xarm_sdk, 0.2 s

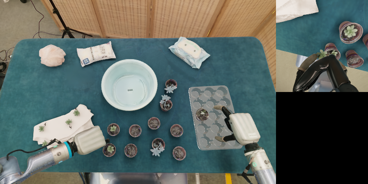R 341 -325 156, 27 63 -72, 94 -1 34, 102, tips -24 72 137, -34 160 141, -29 81 87, -42 78 75, -55 82 61. L 302 151 90, -24 -6 -97, 28 -96 -1, 21, tips 27 94 112, 49 115 133, 46 76 89, 53 76 66, 69 76 56. Camera 209 -26 859, 37 0 -93, -6 -100 -2
right.set_servo_cartesian([340.8, -325.3, 156.2, 154.8, -36.9, 104.9])
right.set_gripper_position(850)
right.move_thumb(-23.9, 71.8, 136.6)
right.move_index(-34.0, 159.7, 141.4)
right.move_middle(-29.2, 80.5, 87.2)
right.move_ring(-41.8, 77.7, 74.6)
right.move_little(-55.1, 81.8, 60.8)
left.set_servo_cartesian([302.4, 150.8, 89.9, -179.6, 14.7, 16.3])
left.set_gripper_position(185)
left.move_thumb(26.7, 94.2, 112.5)
left.move_index(48.5, 115.1, 132.7)
left.move_middle(46.5, 76.0, 88.8)
left.move_ring(53.4, 76.3, 66.1)
left.move_little(68.5, 75.6, 55.9)

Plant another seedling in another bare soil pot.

left.set_servo_cartesian([295.1, 116.7, 89.9, -179.5, 14.6, 11.3])
left.set_gripper_position(157)
